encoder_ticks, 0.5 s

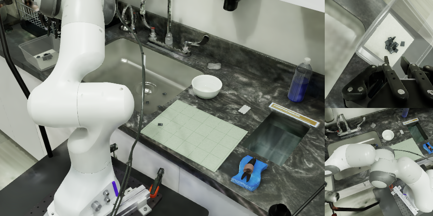R joints 37 51 23 -63 -2 110 23, 424 636 115, -24 16 -96, -47 85 25, 32. Camera -439 -544 830, 64 44 -63, 57 -82 1
2472,2623,2313,1336,2031,3300,2309,32

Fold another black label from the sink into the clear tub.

2347,2475,2264,1059,2041,3405,2348,54
